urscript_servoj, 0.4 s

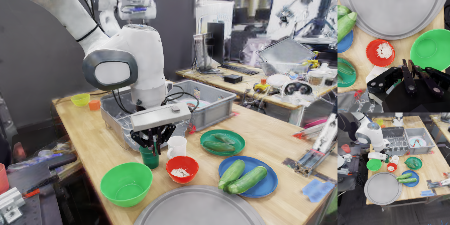R joints -4 8 -8 -143 11 154 -95, 470 -94 147, 6 5 -100, -95 30 -4, 11. Camera 231 -523 502, 51 75 -43, 81 -59 -6
servoj([-0.0641, 0.1446, -0.1389, -2.5040, 0.1844, 2.6798, -1.6574])
rq_move(222)

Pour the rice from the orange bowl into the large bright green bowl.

servoj([-0.2000, 0.2202, -0.0487, -2.5091, 0.3757, 2.8407, -2.2212])
rq_move(158)
